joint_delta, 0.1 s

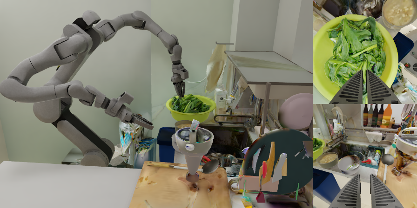R joints -115 -25 18 -161 28 -38 -3, 357 -205 210, 82 22 -53, 26 -97 0, 29. L joints -75 60 150 -102 -66 50 -23, 504 406 168, 15 5 -99, -78 -61 -15, 9. Camera 519 -1485 796, -10 93 -34, 99 10 0

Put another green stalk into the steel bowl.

R500500500500500500500502 L471498496485491528495496
